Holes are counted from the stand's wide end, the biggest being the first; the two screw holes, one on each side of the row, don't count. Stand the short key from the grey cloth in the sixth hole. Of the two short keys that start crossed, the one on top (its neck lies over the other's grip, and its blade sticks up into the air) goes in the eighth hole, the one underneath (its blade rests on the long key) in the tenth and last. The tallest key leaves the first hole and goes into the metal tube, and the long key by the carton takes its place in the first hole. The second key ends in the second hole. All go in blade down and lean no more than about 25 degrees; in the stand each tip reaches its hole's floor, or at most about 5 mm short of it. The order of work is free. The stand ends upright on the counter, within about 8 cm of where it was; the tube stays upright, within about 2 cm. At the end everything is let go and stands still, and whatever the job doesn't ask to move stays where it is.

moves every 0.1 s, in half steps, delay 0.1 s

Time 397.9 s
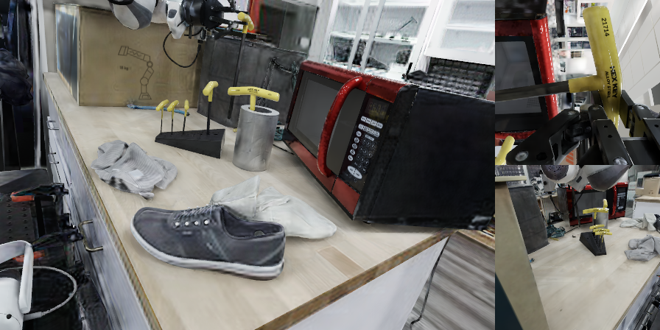C523 R498486482597498474498400501022e397439396

R443540442487496508490
R434532453493494507490
R451520467495496507490
R466514479497496505490
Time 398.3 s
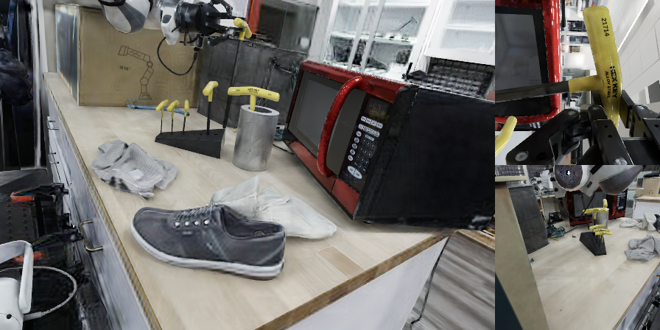C523 R494490474596497473499400505022e395437393

R478514487497496507490
R485516492497496507490
R487518496497496507490
R487518496497496507490
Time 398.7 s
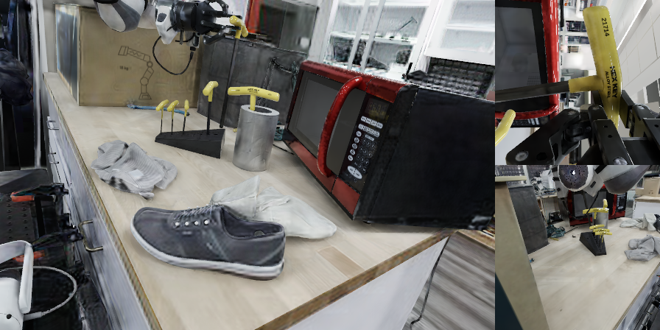C523 R492490472596497473498400506022e393436391

R490516498499496506490
R492510499
R496502499
hold
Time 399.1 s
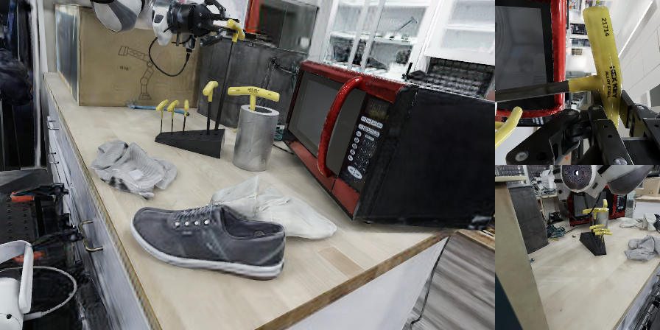C523 R490492472597499475501400506022e392435390

hold
hold
hold
R501502504
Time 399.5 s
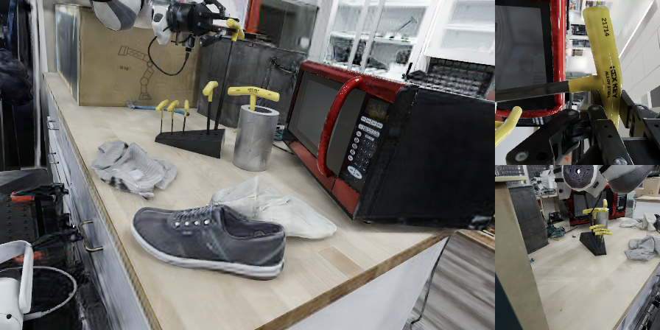C523 R490492472597499475501400506022e391435390

R501502504
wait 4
R502508502
R502516500
R504518499
R504520501
R504518501
R503516504
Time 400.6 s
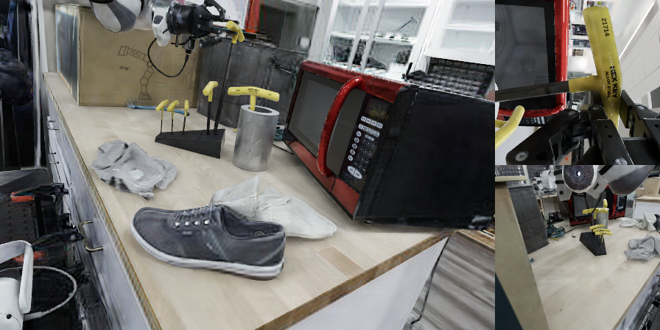C523 R491494472597500475502400507022e391435390

R503512504
R503510506
R505508505
R505508507
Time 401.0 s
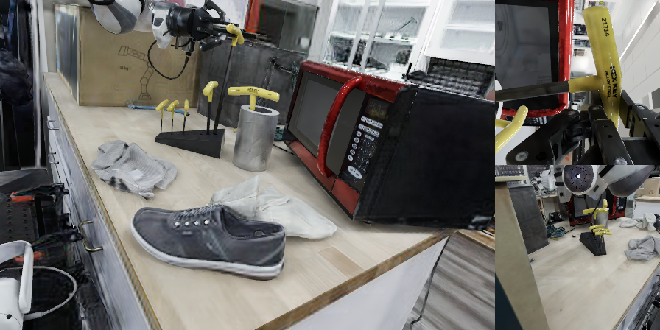C523 R491495472597500475502400507022e392435391

R507508509
R510508511
R508510511
R508512511
R505514509
R503516508
R503516508
R503516508
R503516508
R503516508
R505516507
R505516505
R507516505
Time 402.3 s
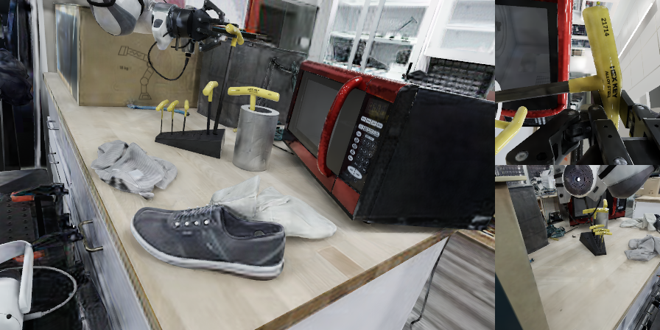C523 R490495472597499475500400507022e392436391

R505516503
R503516504
R502516502
R502516502
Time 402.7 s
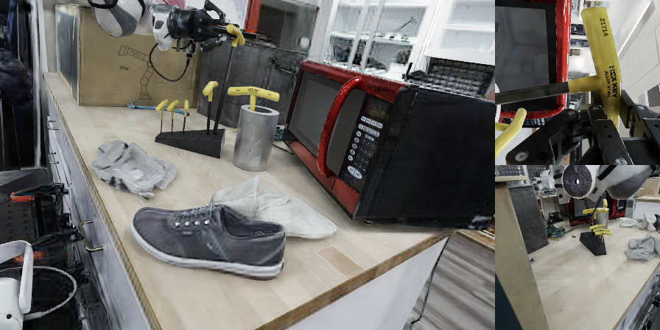C523 R491495472597498475499400507022e393436392

R500516502
R500516502
R500516502
R500516502
R500516502
R500516502
R506508499
R510502499
R510502500
R511502504
R509504507
R509504509
R508504511
